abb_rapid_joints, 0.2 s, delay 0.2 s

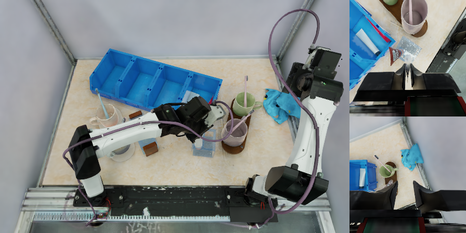R joints -22 77 93 -59 1 0, 312 -431 310, 67 -27 -69, -38 -93 0, 48. L joints -63 103 91 -41 -1 0, 206 -99 175, 28 -54 -79, -89 -45 0, 12. Camera -159 -26 964, 49 2 -87, 0 -100 -3
T_ROB_R: MoveAbsJ [-21.5,76.7,92.6,-58.8,0.5,0.2], vmax, fine, tool0;
T_ROB_R: g_MoveTo 47.6;
T_ROB_L: MoveAbsJ [-63.1,102.5,91.4,-41.1,-1.0,0.0], vmax, fine, tool0;
T_ROB_L: g_MoveTo 12.2;

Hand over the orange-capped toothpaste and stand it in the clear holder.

T_ROB_R: g_MoveTo 46.6;
T_ROB_L: MoveAbsJ [-63.0,104.9,90.6,-39.8,-1.2,-0.5], vmax, fine, tool0;
T_ROB_L: g_MoveTo 0.0;
